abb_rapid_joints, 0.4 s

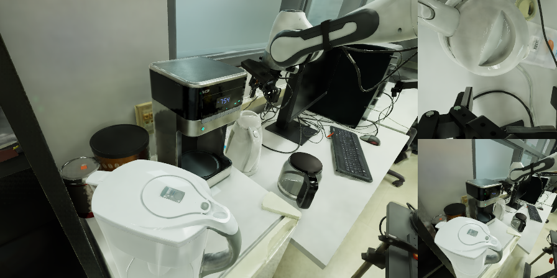R joints -27 45 9 -73 -9 127 96, 740 -285 297, 16 -8 -98, 92 -35 18, 87. Camera 432 517 653, 46 -69 -55, -80 -59 7
MoveAbsJ [-26.8,45.0,8.6,-72.5,-9.1,126.6,96.1], vmax, fine, tool0;
g_MoveTo 87.2;

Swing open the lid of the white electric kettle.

MoveAbsJ [-26.8,48.4,9.3,-68.1,-8.5,121.3,95.0], vmax, fine, tool0;
g_MoveTo 87.6;
